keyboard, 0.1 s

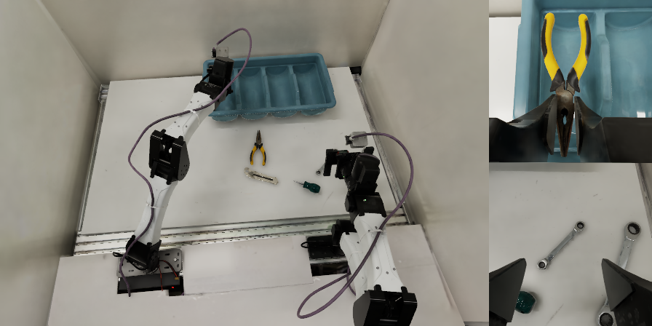R 309 833 460, 0 39 92, 100 -7 2, 85. L -98 830 785, -7 51 86, 100 1 7, 21. Camera 979, -1 88 47, 100 1 0

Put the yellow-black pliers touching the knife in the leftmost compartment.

L> f6 w2 x21
